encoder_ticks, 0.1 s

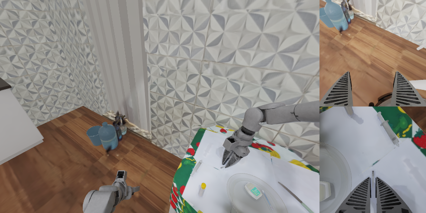R joints 42 -55 -134 -71 20 16 53, 485 -345 23, -7 18 -98, 93 36 0, 13. L joints 67 0 0 -102 0 54 -1, 442 218 -152, 51 -2 -86, -1 -100 2, 119. Base. Camera 47 23 692, 84 1 -54, 0 -100 0
2529,1424,527,1241,2273,2232,2652,13,2810,2046,2052,888,2043,2668,2042,119,0,0,2048

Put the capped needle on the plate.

2528,1424,527,1239,2272,2232,2651,15,2810,2046,2052,888,2043,2668,2042,119,0,0,2048
